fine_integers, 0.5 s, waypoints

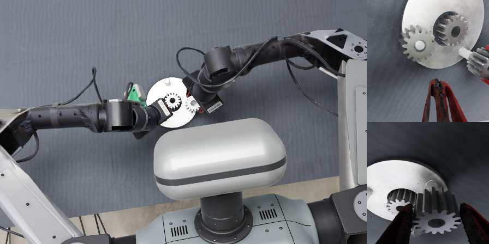R 329 -15 65, -11 24 -96, -91 -42 0, 42. L 295 71 83, 8 -38 -92, 36 -85 39, 0. Camera 78 59 1314, 16 -3 -99, -18 -98 0
32912,-1513,6490,-25148,16033,3408,4202,29522,7138,8323,26874,5203,124,0

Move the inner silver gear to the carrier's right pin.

32862,-1087,5937,-25184,15955,3408,0,29598,7111,8343,26895,5185,167,0
